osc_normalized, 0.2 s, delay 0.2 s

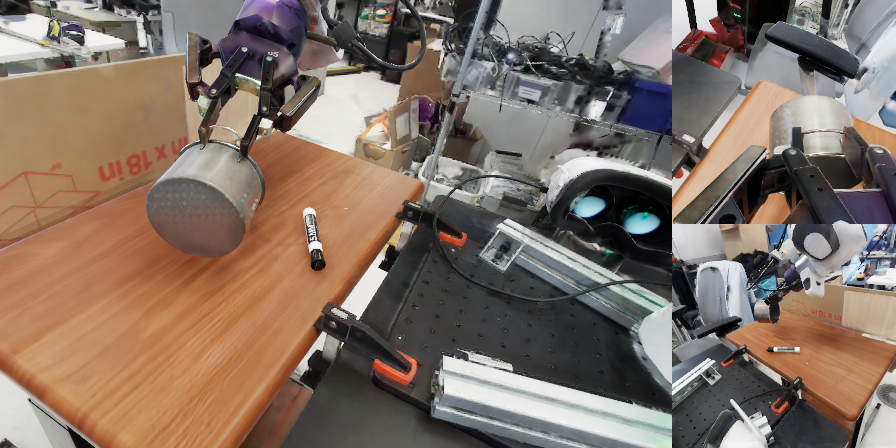R 494 132 163, -25 80 -54, 90 39 18, 36. Camera 254 402 315, 32 -76 -56, -87 -47 15

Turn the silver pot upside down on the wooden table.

[-0.001, 0.078, -0.026, 0.088, 0.086, -0.040, 0.99]
